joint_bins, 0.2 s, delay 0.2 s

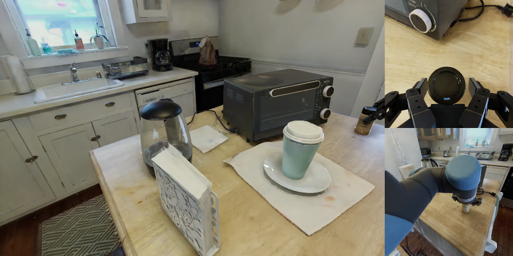R joints -254 -69 119 -145 -55 -83, 408 -422 67, 57 10 -82, 18 -98 1, 64. Camera 310 470 400, 71 -53 -47, -63 -78 -6

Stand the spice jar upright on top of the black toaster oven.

128 128 127 129 128 128 7
